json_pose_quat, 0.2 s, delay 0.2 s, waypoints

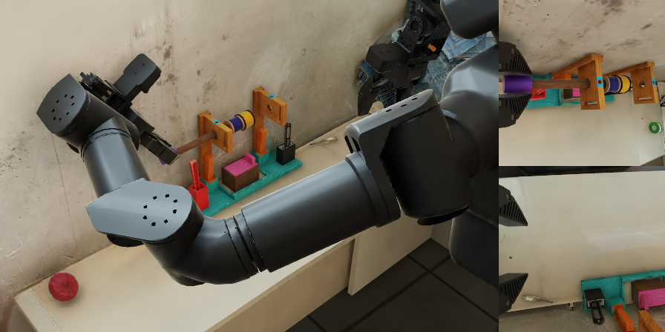R 370 -165 147, 24 14 -96, 97 -10 23, 60. L 518 264 189, 13 -61 -78, -99 -1 -16, 23. Camera -318 775 904, 60 -51 -61, -65 -76 0
{"right": {"position": [0.370, -0.165, 0.147], "rotation": [0.031, 0.729, 0.670, 0.136], "gripper": 0.060}, "left": {"position": [0.518, 0.264, 0.189], "rotation": [0.171, 0.652, -0.683, 0.281], "gripper": 0.023}}

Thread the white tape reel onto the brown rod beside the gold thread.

{"right": {"position": [0.369, -0.214, 0.126], "rotation": [0.037, 0.731, 0.667, 0.139]}, "left": {"position": [0.518, 0.265, 0.189], "gripper": 0.002}}
